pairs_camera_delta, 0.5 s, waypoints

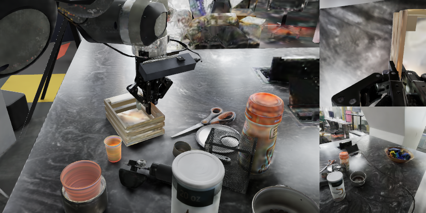R -26 7 861, -1 85 52, -89 24 -40, 7. Camera 494, 0 -85 -52

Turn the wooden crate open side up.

position x=-3 y=-1 z=+2 rotation rx=+0.0 ry=-0.2 rz=-0.1 grip=-7
